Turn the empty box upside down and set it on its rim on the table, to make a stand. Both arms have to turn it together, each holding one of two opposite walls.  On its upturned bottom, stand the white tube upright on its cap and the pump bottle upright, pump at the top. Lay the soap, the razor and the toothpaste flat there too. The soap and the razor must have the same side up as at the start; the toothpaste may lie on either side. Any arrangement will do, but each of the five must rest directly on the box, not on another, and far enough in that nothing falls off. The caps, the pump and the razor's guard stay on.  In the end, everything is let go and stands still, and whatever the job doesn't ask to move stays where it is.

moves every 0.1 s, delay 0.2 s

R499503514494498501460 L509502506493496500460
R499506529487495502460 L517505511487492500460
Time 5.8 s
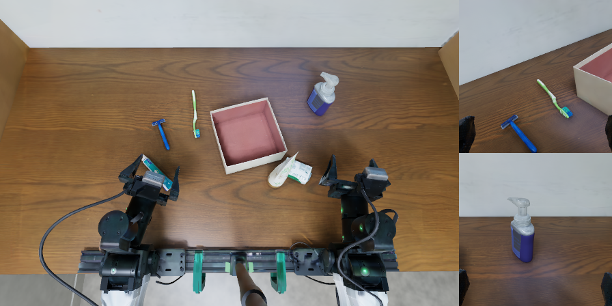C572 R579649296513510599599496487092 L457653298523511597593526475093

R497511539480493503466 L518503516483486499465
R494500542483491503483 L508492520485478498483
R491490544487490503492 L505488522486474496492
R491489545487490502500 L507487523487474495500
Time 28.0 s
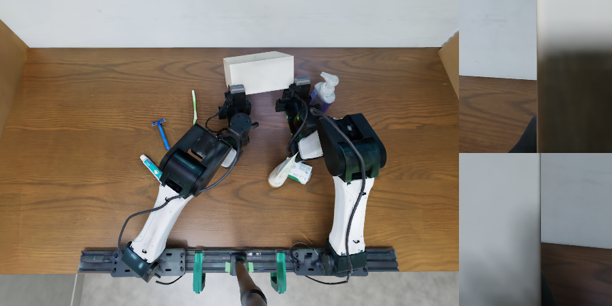C572 R549674373483502599599501517003 L501676369482500598598501518003

R502500501 L505503498
R502500501 L505503498
R502500501 L505503498
R502500501 L505503498
R502500501500500500522 L505503498499502500522
R502500501500500500522 L505503498499502500522
R498495500503498499513 L502498502500501500513
R492493500504495498500 L491495508
R491494500503494498500 L491495507
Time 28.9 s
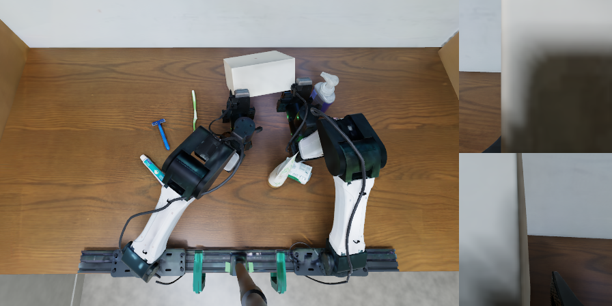C572 R552677373488505599599504511023 L505679366486502599599502514023

R491497500502494497500 L492494506
R493501491499495497500 L495498497499498499500
R497506483496497497500 L499502487496498499500
R500511476493498498500 L501506478494499498500
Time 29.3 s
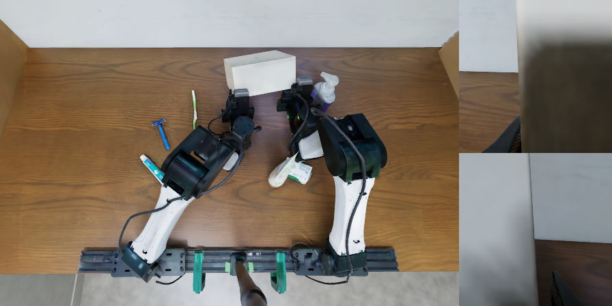C572 R551675373487503599599503513023 L504679367486503599599503514024

R501505477494499498500 L502502475494498496500
R501499479495499499500 L506498474495498495500
R501499479494499499500 L505497475495498494500
R501503479493499499500 L502500476495497494500
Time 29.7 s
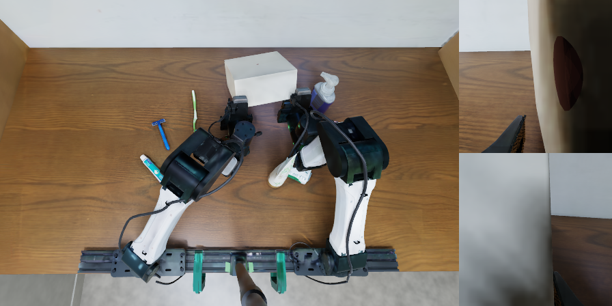C572 R552682365485513598599502515023 L504686361486513598599506513024

R500505480493499499500 L501502476494497494500
R501504479493499499500 L502502478495497495500
R501502478493499499500 L502501480495497494500
R501495477495499499500 L502500483496496495500
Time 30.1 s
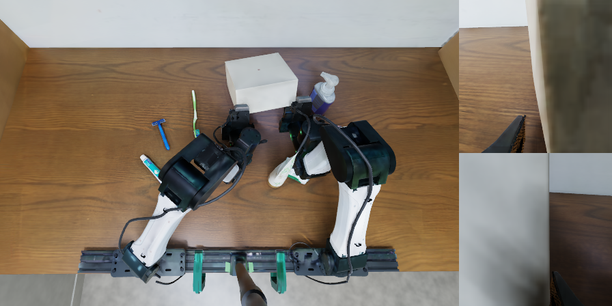C572 R553687357486524596599502514023 L505691353487524596599506512024

R501491476496499499500 L501499486497496495500
R501489475496499499500 L502498487498497495500
R501490475495499500500 L501499487497497495500
R500491477496499500500 L502498487497497496500
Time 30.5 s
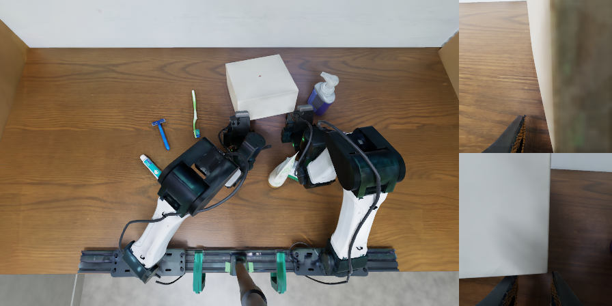C572 R555689348486534593599501514023 L506696347487533593599505512024

R500493478496499500500 L503499485497498496500
R499496484497499500500 L504498479499499497500
R498495490 L504498472
R498496495 L504498468
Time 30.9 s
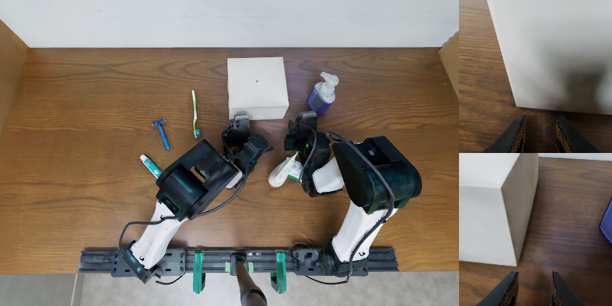C572 R556688341486539591599501514023 L506698344486538591599503514024

R498497495 L503498467
R498496496 L495489473
R497496497 L487480478
R497495499 L476476484501497500500
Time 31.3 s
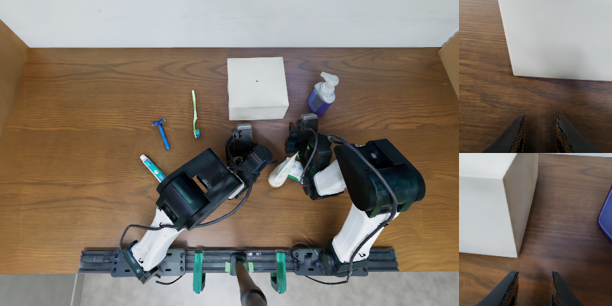C572 R556688339486540591599501514023 L508698335488539591599502513024

R497495499 L470473489503496499500
R501480499 L470479492503497499500
R505467499499498500500 L472484493503498500500
R507453502 L476487494
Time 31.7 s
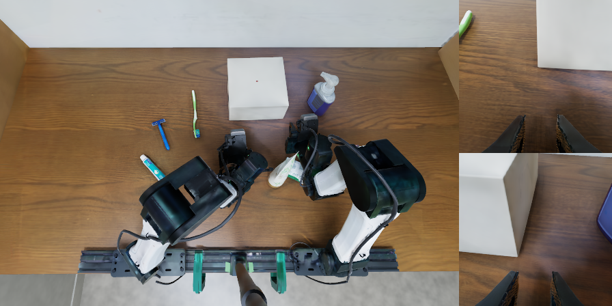C572 R556688339486541590599501514023 L502693329487541590599502513024

R506462505502498500500 L484488496
R504464506501497500500 L484488497
R504462507499495499500 L482488496
R506447510502494499500 L478488495
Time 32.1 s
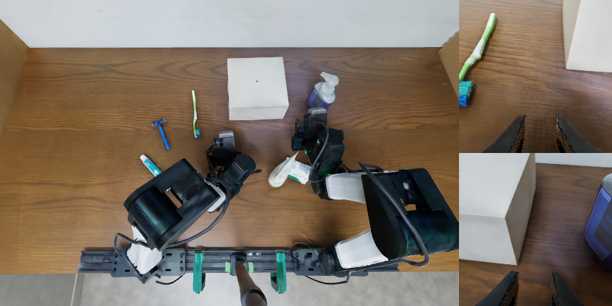C572 R559678337485545588599502515023 L495691327486540590599501515024

R502451513506495500500 L484489497
R497453512505494500500 L484489497
R495458508500494499500 L482489496
R495447509501494499500 L478489494
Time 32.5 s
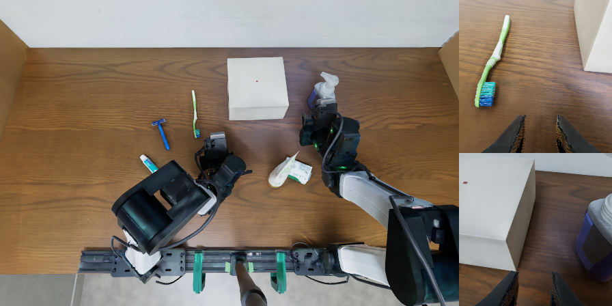C572 R560667337482548586598503519023 L489690325486540590599501515024

R497450512506496499500 L484490496
R486457510505495499500 L485490496
R475469505500495499500 L483490496
R465466505500494499500 L478489495
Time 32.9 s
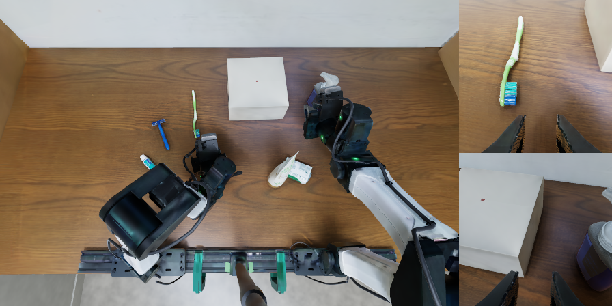C572 R559656338478550584597503523023 L483689323486540590599501515024

R472466507504496499500 L484491496
R472472507503498499500 L485491496
R468483504501499499500 L483491496
R459485504500498499500 L478490495
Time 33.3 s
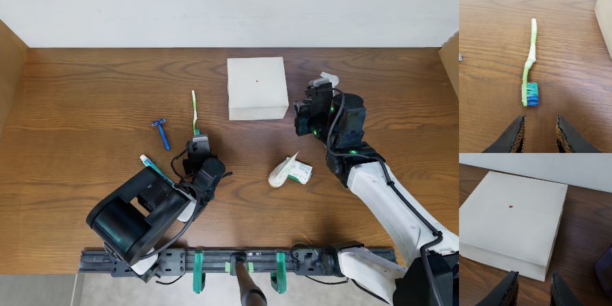C572 R550650337472553580595503531023 L477688322486540590599501515024

R472489506 L485491496
R473493505499501499500 L486491495
R469497503497500499500 L483491495
R459496501497499499500 L478490494
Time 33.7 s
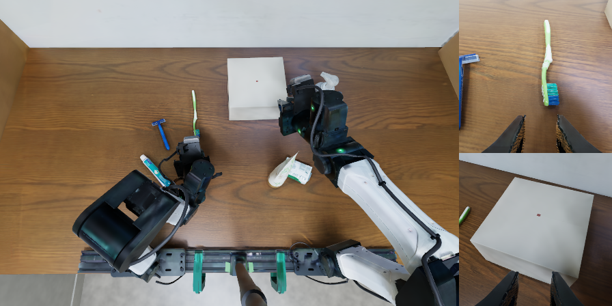C572 R538646336469554578593502536023 L472687320486540590599501515024

R470495504 L485492496
R471495502499501499500 L486492496
R468496500498500499500 L484492495
R459495497498499499500 L479491494
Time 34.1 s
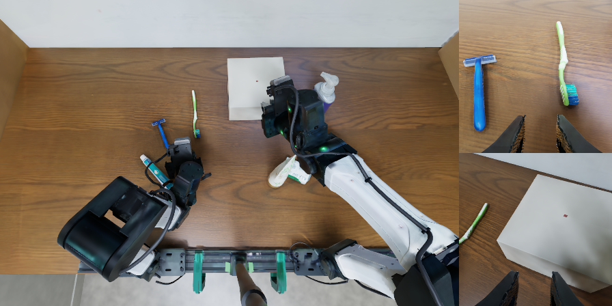C572 R527647334466557575592502539023 L466685319485540590599500516024

R470495500 L486492496
R471496499499500499500 L487492496502501502500
R468497496498500498500 L485493495502501502500
R459496493498498498500 L480492494
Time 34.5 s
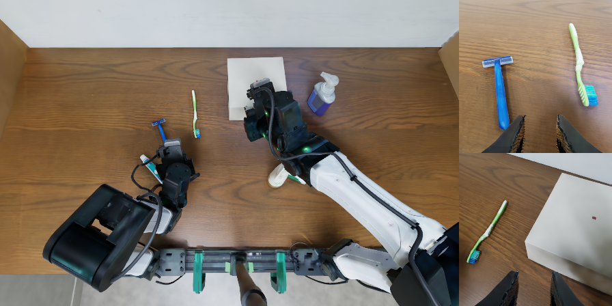C572 R516646331464559572590502543023 L460684317485540590599500516024

R469496497 L486493495502502502500
R470495497499501499500 L487492495502502502500
R467497494498501499500 L485492495501503502500
R458496491498499499500 L481492494501502502500
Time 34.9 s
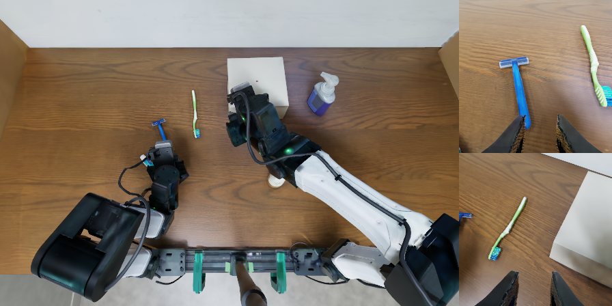C572 R505646327462562568588502547023 L454683315484540590598500517024

R469497495 L487495495501503502500
R470497495499500499500 L489497494500503503500
R467497493499500498500 L486497493500503503500
R458497489499498499500 L482494493501502503500
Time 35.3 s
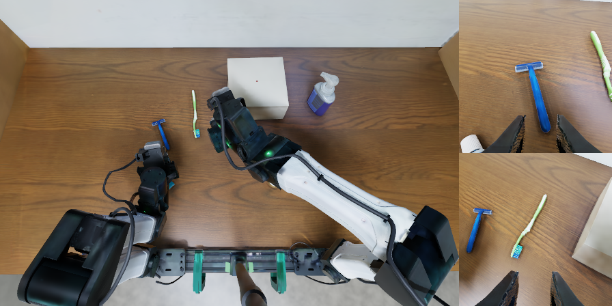C572 R495646323461565565586502550023 L448681314484539591598499518024

R468497493 L488497494500503503500
R470498492499500499500 L489498494500504503500
R467498490498500498500 L486497493500503502500
R459497485498499498500 L483497492500503502500
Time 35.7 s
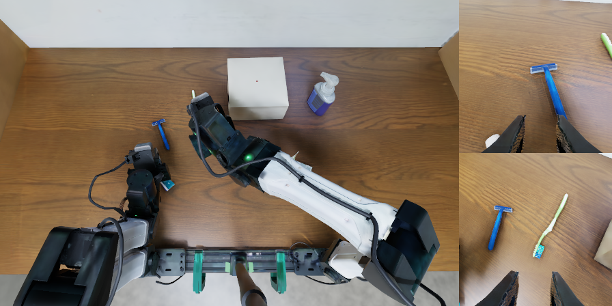C572 R485646318459567561584502554023 L442680313483538591598499518024

R468498489 L490496495500504502500
R471498488500500499500 L491496495500504503500
R470498485499500499500 L489497493500504503500
R463499479499498499500 L484495493501503503500
